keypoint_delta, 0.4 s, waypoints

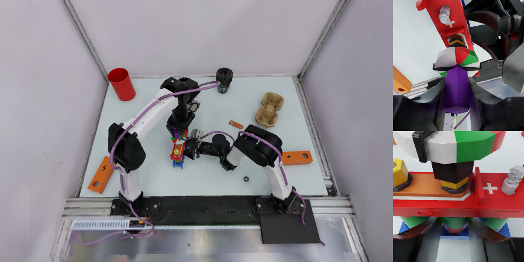R -81 901 436, -98 6 20, 20 -1 98, 36. L -91 773 434, -1 100 -1, 88 0 -47, 26. Camera 969, -1 86 51, 100 2 0

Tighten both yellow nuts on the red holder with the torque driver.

R500500500503500516496500485 L500507500488499508512499495
